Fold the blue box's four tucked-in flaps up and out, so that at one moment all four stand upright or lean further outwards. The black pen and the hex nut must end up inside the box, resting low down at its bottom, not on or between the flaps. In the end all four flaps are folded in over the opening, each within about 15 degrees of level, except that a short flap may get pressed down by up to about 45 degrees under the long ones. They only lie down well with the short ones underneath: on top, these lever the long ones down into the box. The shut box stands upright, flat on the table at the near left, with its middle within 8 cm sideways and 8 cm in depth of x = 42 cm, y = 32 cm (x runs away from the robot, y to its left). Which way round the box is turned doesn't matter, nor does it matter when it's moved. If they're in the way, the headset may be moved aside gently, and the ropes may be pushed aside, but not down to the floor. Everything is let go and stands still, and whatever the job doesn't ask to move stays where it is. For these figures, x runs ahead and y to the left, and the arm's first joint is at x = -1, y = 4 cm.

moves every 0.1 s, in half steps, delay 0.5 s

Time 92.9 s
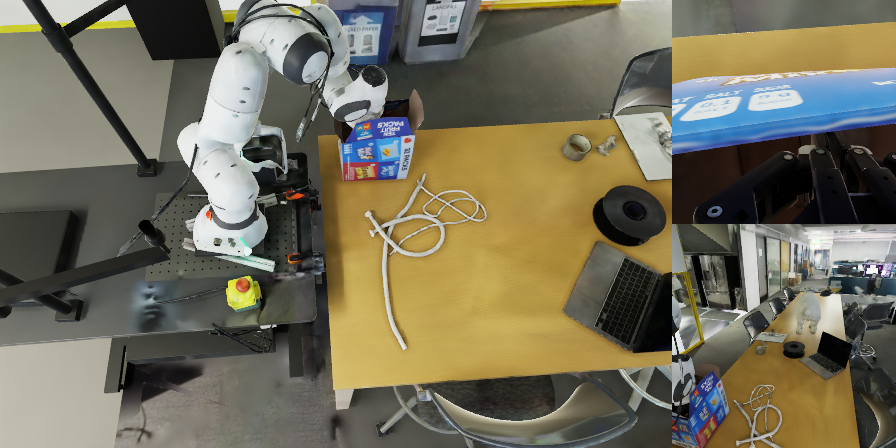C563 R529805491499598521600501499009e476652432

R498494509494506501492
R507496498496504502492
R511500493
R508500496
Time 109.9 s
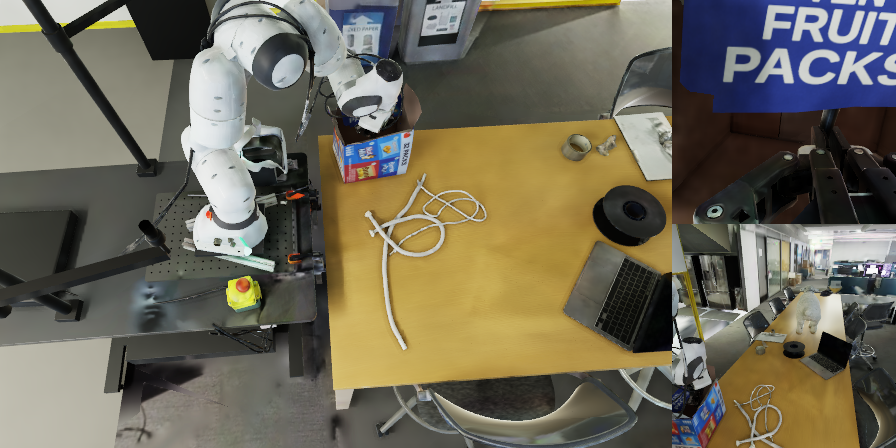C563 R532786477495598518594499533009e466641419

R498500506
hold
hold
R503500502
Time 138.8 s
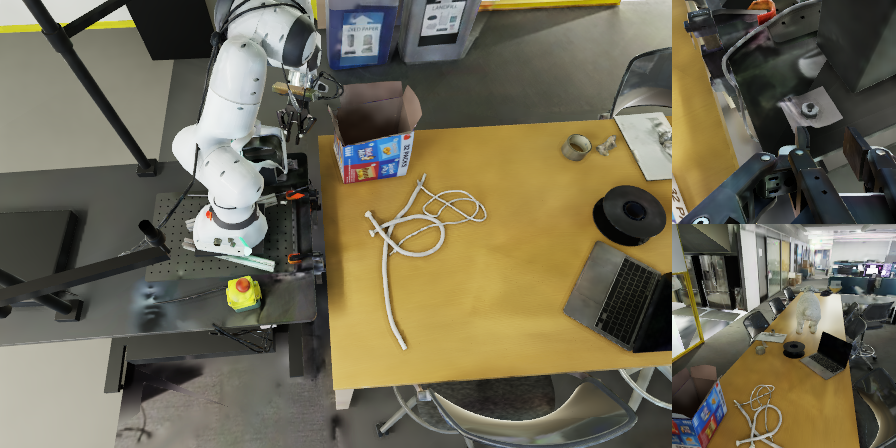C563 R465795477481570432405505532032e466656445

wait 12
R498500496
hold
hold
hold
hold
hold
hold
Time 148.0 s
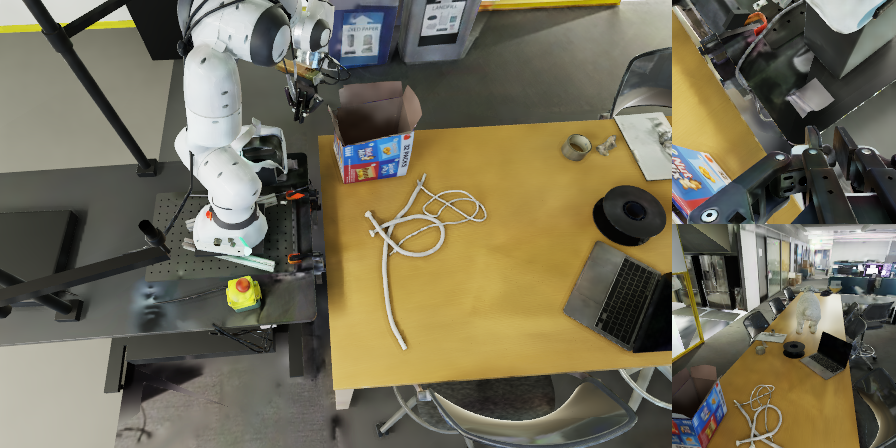C563 R473769482476584452415506553017e453639426

R550464498520526490490
R552476498517526491490
R560484498519526489490
R560488498517524491490
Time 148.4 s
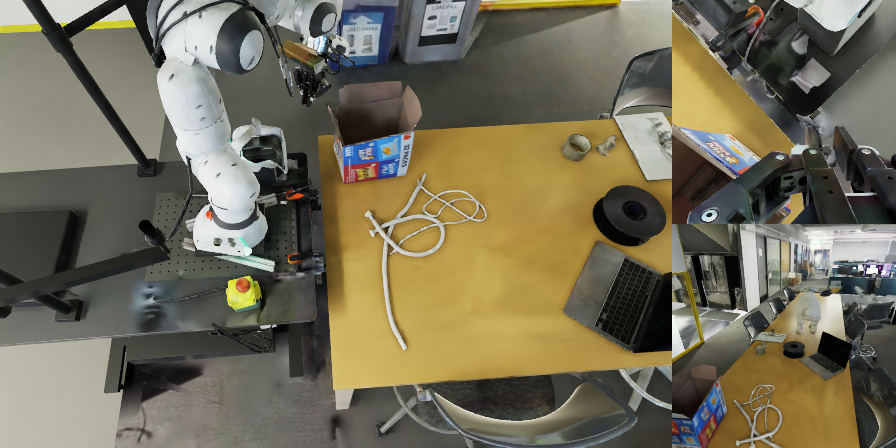C563 R481753483477591467425505565017e444633415

R568492494517524488490
R573496494517524488490
R575498495515522487490
R580500491515522487490
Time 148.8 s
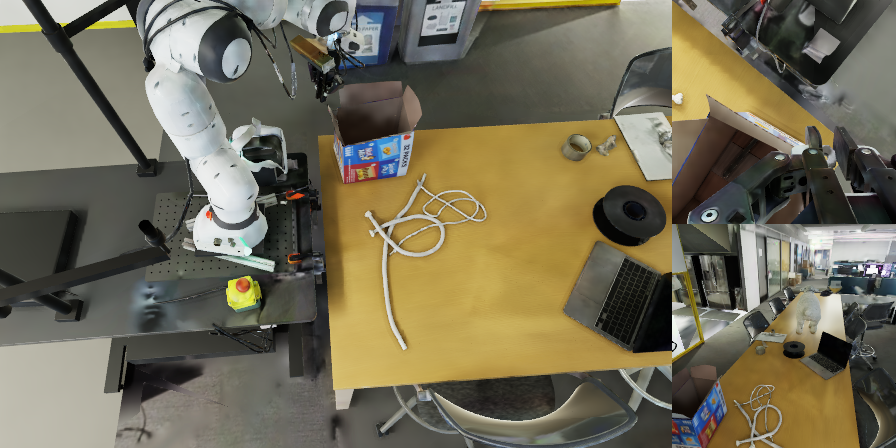C563 R492748482481595477434505575017e440632410

R580502491513522487490
R577504492511520486490
R556506496507514491490
R550508498506512492490
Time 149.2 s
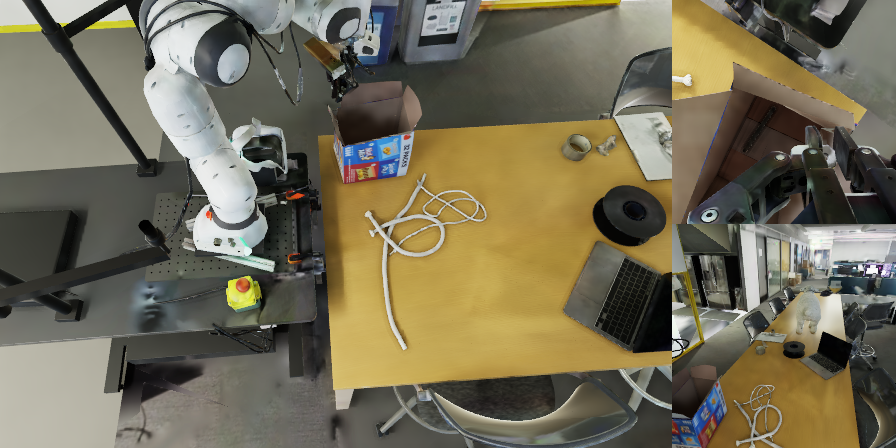C563 R505747481486598487443503582017e441631408

R544508499503510492490
R544506499503510492490
R541506499503508492490
R536504500502508494490
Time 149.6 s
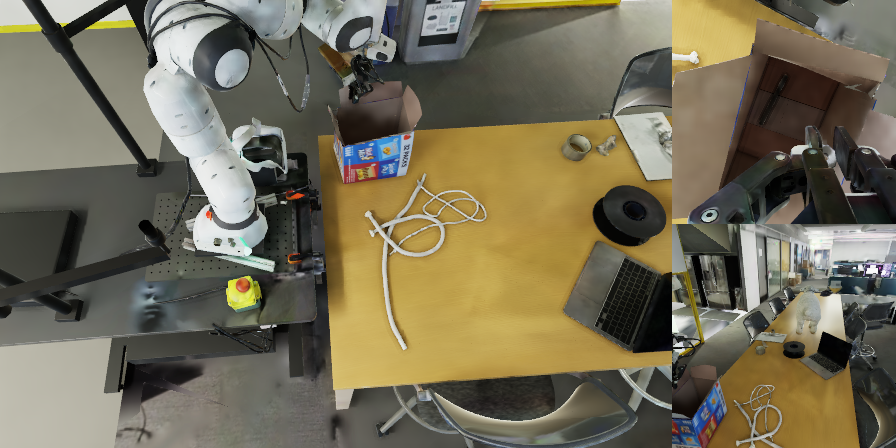C563 R517746479492600495452501588017e442631407

R532504502501506496490
R529504502501506496490
R529504502502506497490
R530502503502506497490
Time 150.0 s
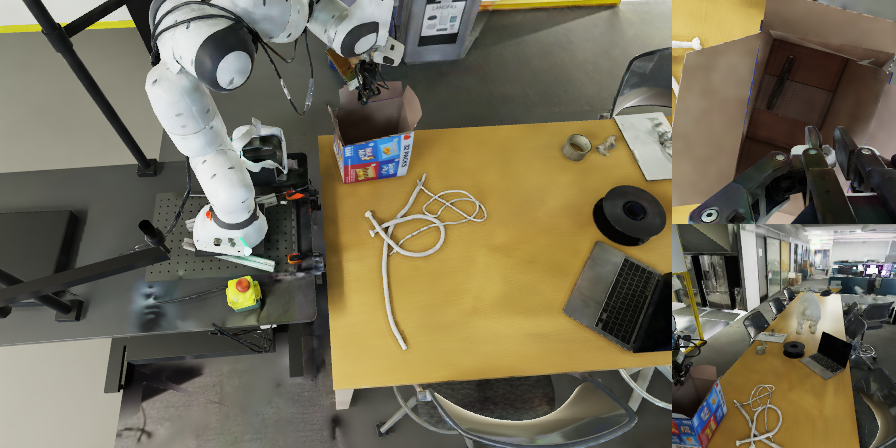C563 R524747478496600498457500590017e444632408

R528502504
R522502504
R515502507
R512502507
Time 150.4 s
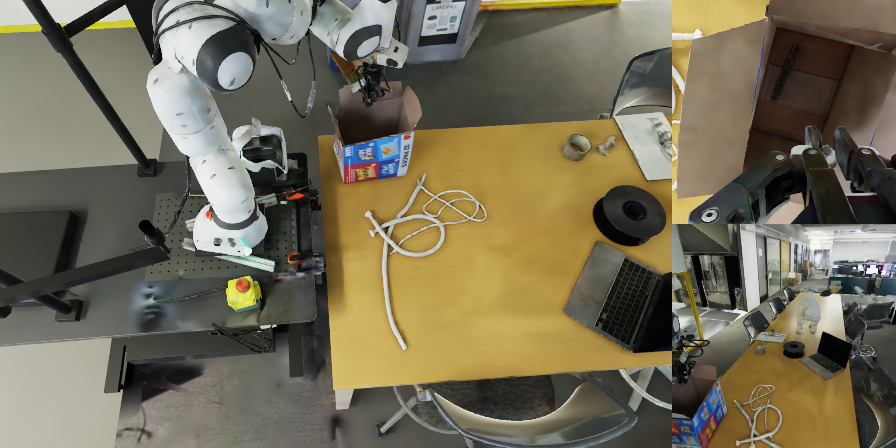C563 R527747478498600499459500591017e445632408

R512500507
R511500506
R508502503
R503502502
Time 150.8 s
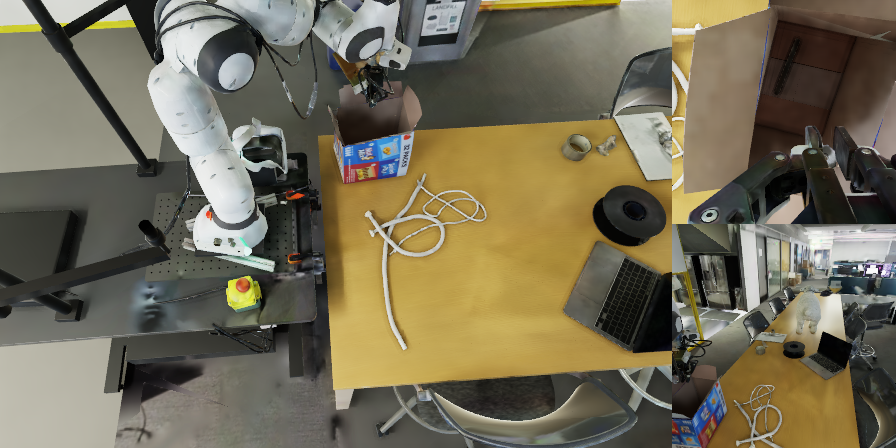C563 R529748477499600500461499592017e445632408

hold
hold
hold
hold
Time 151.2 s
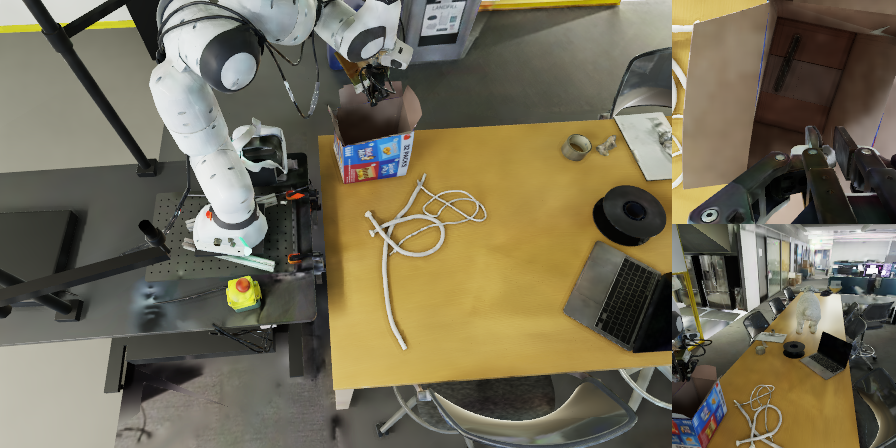C563 R530748478499600500461499592017e446632408

hold
hold
hold
hold
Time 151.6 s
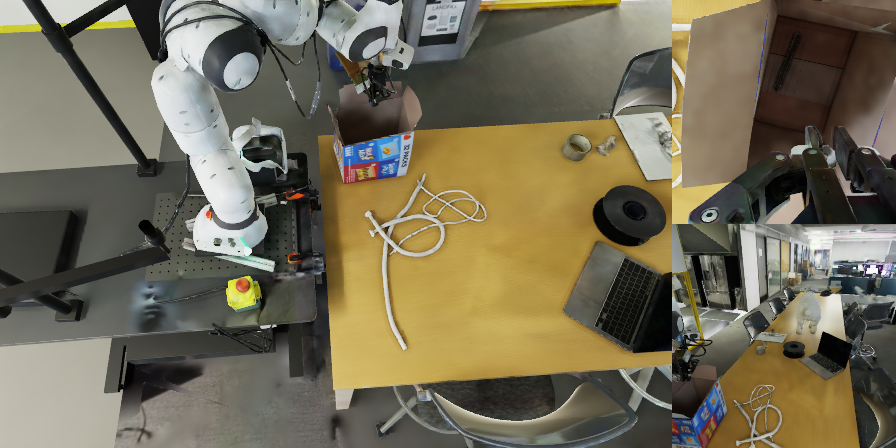C563 R531748478499600500461500592017e448633409

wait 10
R499528502500502500490
R499558507498506499490
R501586511500508500490
R505608516500508500490
R506616518500508500490
R506612518500506500490
R505610516497506500490
R505608514496506499490
R503594512496504499490
R503596512494504501490
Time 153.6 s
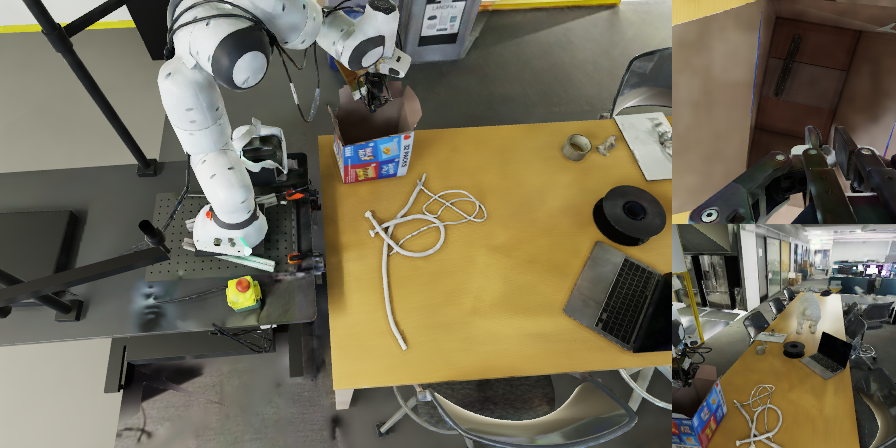C563 R530759479499600499465501594017e452634412

R505598509490504503490
R508580509493504502490
R512584507488504503490
R512588501482502504490
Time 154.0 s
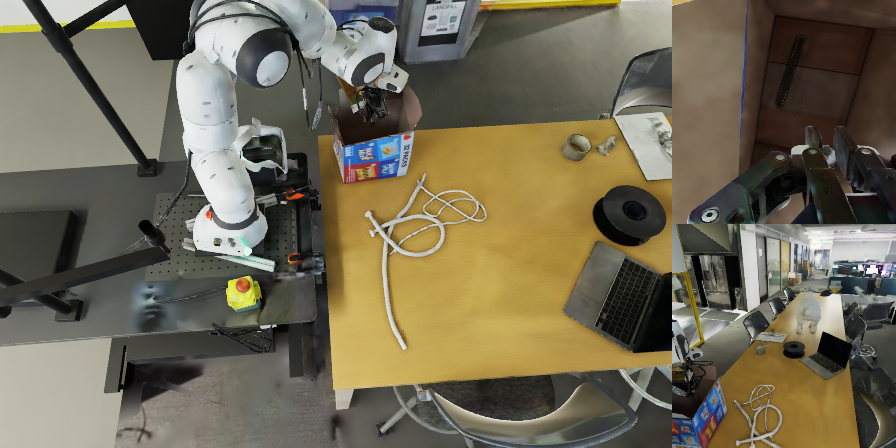C563 R530774479499600496468503595017e461638416

R510592497476502504490
R506592495475502506490
R508572496478502506490
R509562492481502505490
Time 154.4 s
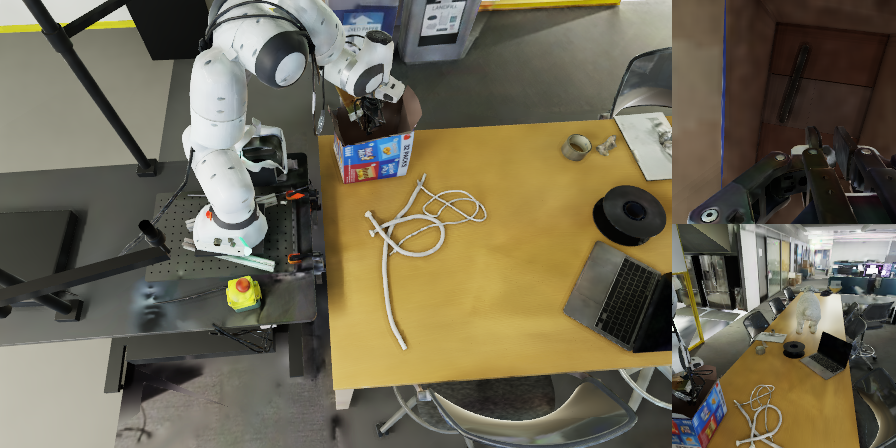C563 R529784479497600492469507595017e467642421

R509552489481502505490
R508548486482502504490
R507538488485502503490
R506536489486500502490
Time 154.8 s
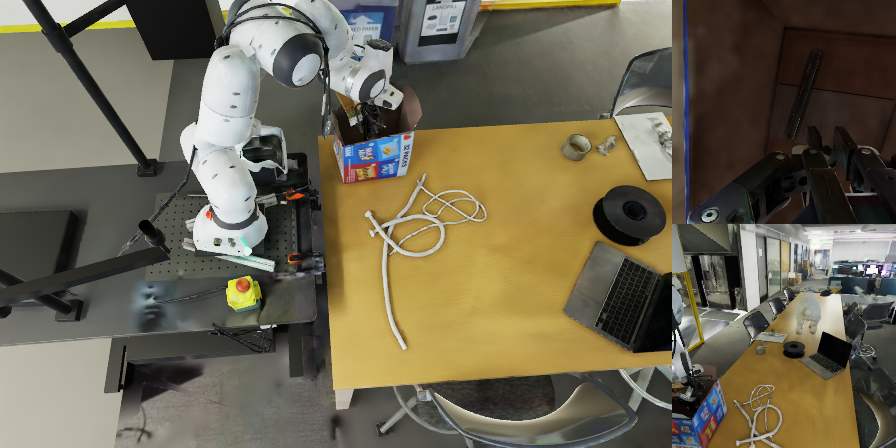C563 R529794478495598483470515594017e473648426

R506532489488500503490
R506532489488500503490
R504532488488500503490
R504532488488500503490
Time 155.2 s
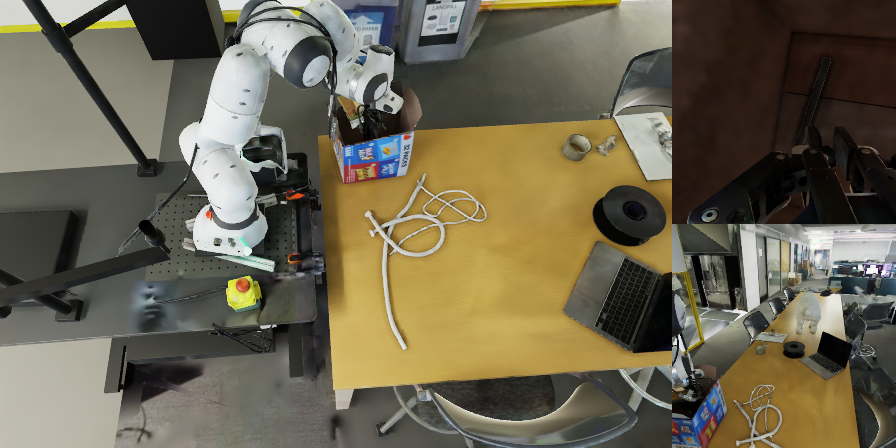C563 R529801476492597476470520593017e477652430

R503532490488500503490
R503526492489500501490
R505520494490500500490
R505516496493500499490
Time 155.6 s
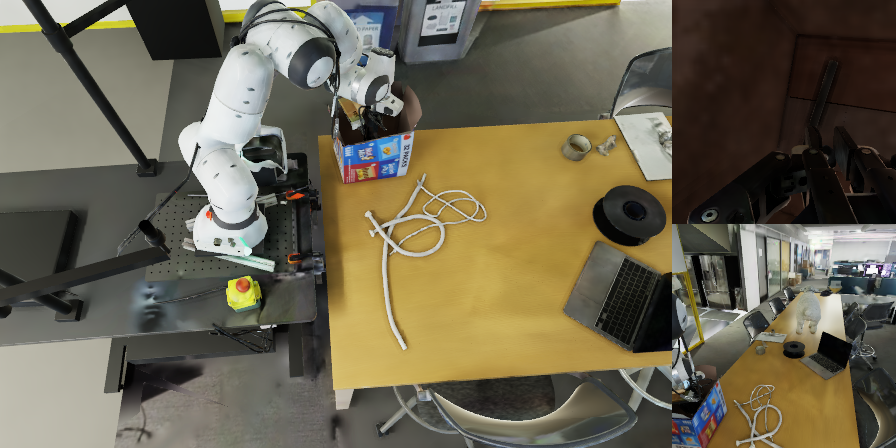C563 R529804475490596473470523593017e479655432

R504514495493500499490
R505512494494500501490
R505512494494500501490
R502512497
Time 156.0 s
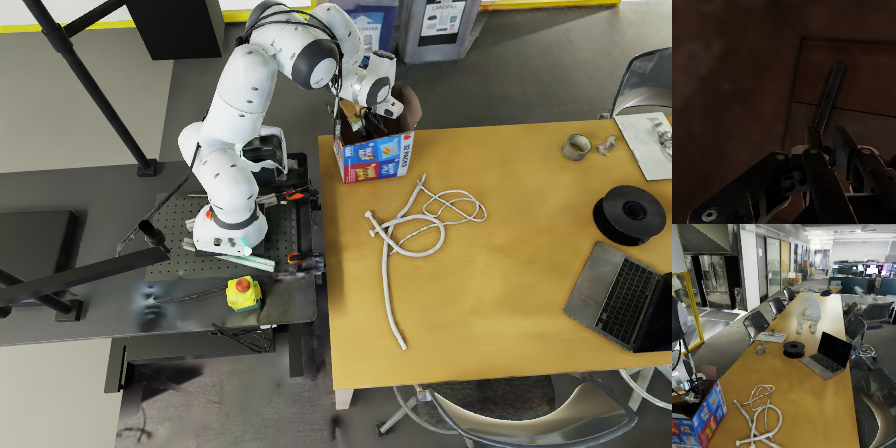C563 R529806474489595470470526592017e480657434

R501510498
R500506500
hold
hold
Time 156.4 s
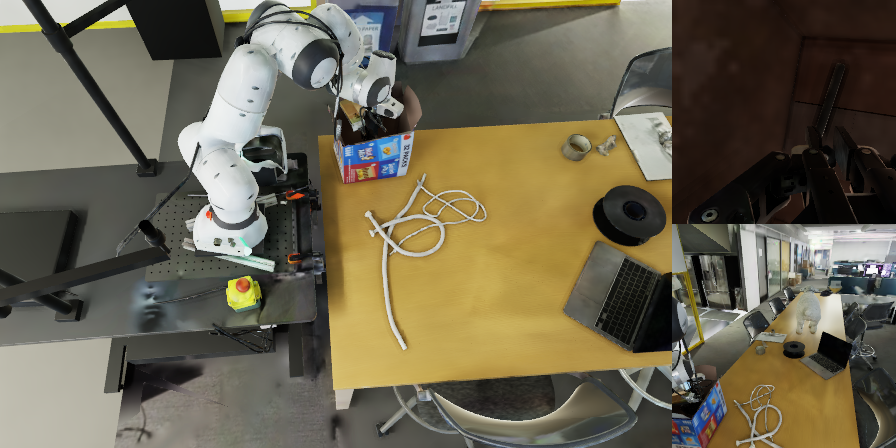C563 R529807474489594469470527592017e480658434

hold
R497496500
R497498500
R497498500
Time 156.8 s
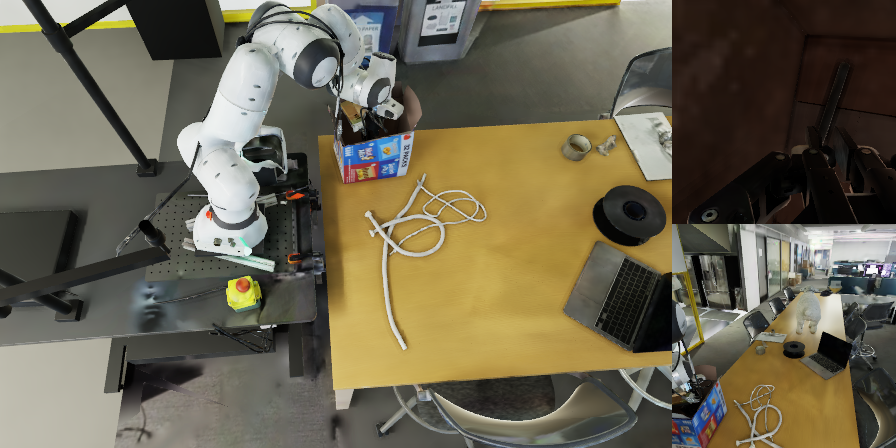C563 R529808474489594467470529591017e481659436

R497498500
R497498500
R497498500
R497498500
R497498500
R497498500
R497498500
R497498500
R497498500
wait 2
R496502499
R494508498
R494510498500500503490
R491516498
